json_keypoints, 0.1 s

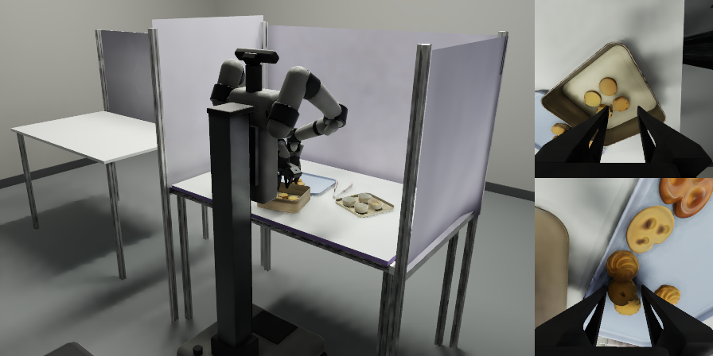R 404 89 20, 0 0 -100, 81 59 0, 53. L 202 -1 86, -1 0 -100, -95 32 1, 44. Base. Camera -1314 -1147 819, 73 59 -34, 63 -78 0
{"right": {"points": [403.8, 88.9, 140.3, 374.1, 67.4, 20.3, 433.4, 110.8, 20.3]}, "left": {"points": [203.1, -1.8, 206.4, 172.0, 8.6, 86.6, 232.7, -11.6, 86.2]}, "base": [0.0, 0.0, 0.000]}

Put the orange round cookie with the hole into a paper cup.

{"right": {"points": [403.0, 89.4, 139.9, 379.2, 72.0, 19.9, 426.6, 107.1, 19.9]}, "left": {"points": [203.1, -1.7, 206.4, 171.3, 8.9, 86.6, 233.3, -11.8, 86.1]}}
